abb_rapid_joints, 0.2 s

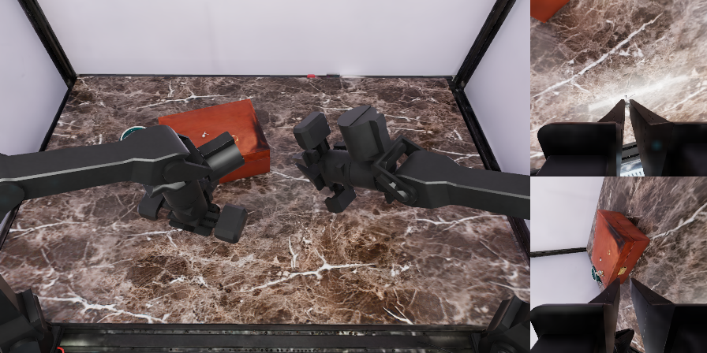R joints 48 90 58 -1 0 89, 307 -60 167, 55 62 -56, -37 -42 -83, 11. L joints -55 102 78 -63 0 -38, 193 126 94, 4 -5 -100, -30 -95 4, 4. Camera -121 0 721, 58 1 -82, 2 -100 0
T_ROB_R: MoveAbsJ [48.2,90.5,57.6,-1.2,0.0,89.3], vmax, fine, tool0;
T_ROB_R: g_MoveTo 11.2;
T_ROB_L: MoveAbsJ [-55.0,101.8,78.1,-62.5,-0.2,-37.9], vmax, fine, tool0;
T_ROB_L: g_MoveTo 3.6;

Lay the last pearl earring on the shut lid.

T_ROB_R: g_MoveTo 11.9;
T_ROB_L: MoveAbsJ [-48.8,109.5,91.7,-66.6,-0.1,-37.8], vmax, fine, tool0;
T_ROB_L: g_MoveTo 0.0;
